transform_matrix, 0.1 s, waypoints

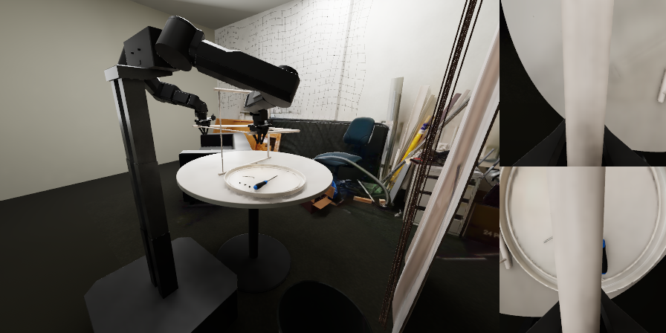R 380 -238 222, 8 0 -100, -1 -100 0, 20. L 378 236 221, 9 0 -100, 1 -100 0, 23. Camera -384 -854 409, 71 63 -31, 67 -75 0
right matrix: 0.997 -0.007 0.081 0.380 -0.007 -1.000 0.004 -0.238 0.081 -0.004 -0.997 0.222; gripper: 0.020
left matrix: 0.995 0.010 0.094 0.378 0.010 -1.000 0.004 0.236 0.094 -0.003 -0.996 0.221; gripper: 0.023

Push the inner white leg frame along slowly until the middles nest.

right matrix: 0.999 -0.013 0.035 0.364 -0.013 -1.000 0.003 -0.245 0.035 -0.003 -0.999 0.182
left matrix: 1.000 0.017 0.021 0.359 0.016 -0.998 0.057 0.241 0.022 -0.056 -0.998 0.211; gripper: 0.024
